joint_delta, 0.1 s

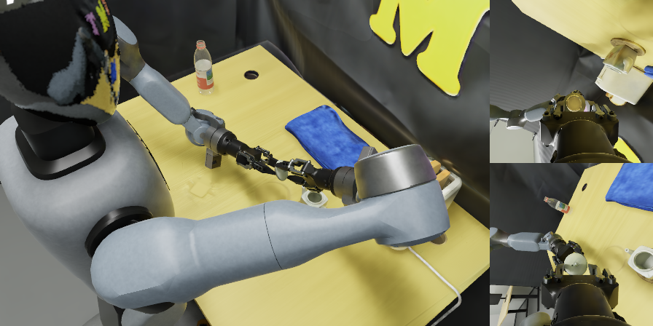R joints 52 63 -125 86 132 -22 -52, 437 -1 191, -19 84 -50, 45 -38 -81, 55. L joints -9 -40 91 -86 72 36 -54, 434 16 180, 24 -96 15, 88 15 -45, 48. Camera -30 -500 1026, 37 53 -76, 82 -57 -1

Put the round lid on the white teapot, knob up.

R501500498501500500502459 L502509501502498499484501
